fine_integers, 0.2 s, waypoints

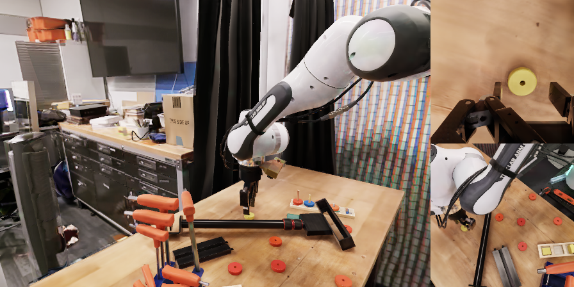R 629 -181 34, -1 0 -100, -35 94 1, 52. Camera 153 463 475, 68 -69 -25, -72 -70 -2
62937,-18079,3407,5637,-30852,-66,5241

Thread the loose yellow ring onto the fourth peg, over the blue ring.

62867,-18314,3552,5614,-30821,6,5201
